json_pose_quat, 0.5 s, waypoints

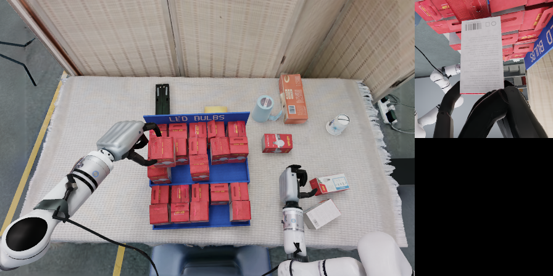R 391 -343 107, 20 -73 -65, 92 36 -13, 82, tips -38 81 130, -47 150 136, -41 83 78, -53 81 63, -67 76 50. L 427 132 319, -7 -81 -58, 99 -14 7, 57, tips 31 84 127, 50 131 142, 41 79 82, 51 81 63, 66 81 50. Camera 217 -2 872, 40 0 -92, -1 -100 0
{"right": {"position": [0.391, -0.343, 0.107], "rotation": [0.308, 0.490, 0.766, -0.281], "gripper": 0.082, "thumb": [-0.038, 0.081, 0.130], "index": [-0.047, 0.150, 0.136], "middle": [-0.041, 0.083, 0.078], "ring": [-0.053, 0.081, 0.063], "little": [-0.067, 0.076, 0.050]}, "left": {"position": [0.427, 0.132, 0.319], "rotation": [0.324, 0.681, 0.572, -0.322], "gripper": 0.057, "thumb": [0.031, 0.084, 0.127], "index": [0.050, 0.131, 0.142], "middle": [0.041, 0.079, 0.082], "ring": [0.051, 0.081, 0.063], "little": [0.066, 0.081, 0.050]}}

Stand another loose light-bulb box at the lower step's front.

{"right": {"position": [0.380, -0.409, 0.083], "rotation": [0.268, 0.558, 0.711, -0.334], "gripper": 0.088}, "left": {"position": [0.418, 0.106, 0.309], "rotation": [0.326, 0.655, 0.567, -0.378], "gripper": 0.038, "thumb": [0.031, 0.084, 0.128]}}
